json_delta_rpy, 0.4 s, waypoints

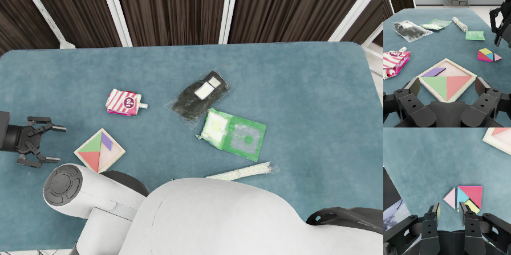R 291 203 69, -1 -1 -100, 98 -20 -1, 31. L 449 396 88, 9 -89 -45, -99 -10 0, 85. Camera 241 -13 833, 37 4 -93, 10 -100 0

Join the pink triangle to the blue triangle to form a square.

{"right": {"position": {"x": 0.3, "y": -1.2, "z": 2.1}, "rotation": {"roll": 0.0, "pitch": -0.4, "yaw": 0.0}}, "left": {"position": {"x": 0.0, "y": -0.1, "z": 0.2}}}
